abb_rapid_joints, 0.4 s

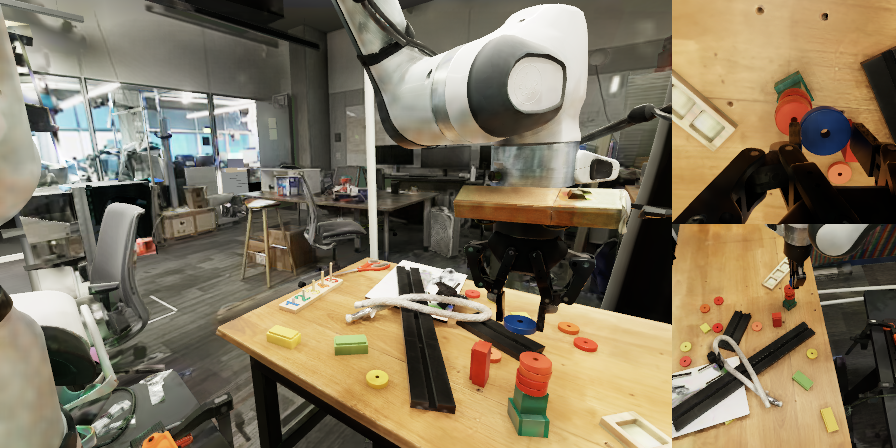R joints -15 8 -1 -134 -1 144 -29, 504 -142 160, 1 -2 -100, -24 97 -2, 36. Camera 78 -290 375, 63 75 -22, 76 -65 -3
MoveAbsJ [-14.7,8.1,-0.9,-133.8,-0.6,143.8,-29.4], vmax, fine, tool0;
g_MoveTo 36.3;

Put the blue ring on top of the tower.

MoveAbsJ [-16.5,16.5,-0.7,-129.1,1.3,146.3,-33.4], vmax, fine, tool0;
g_MoveTo 1.0;
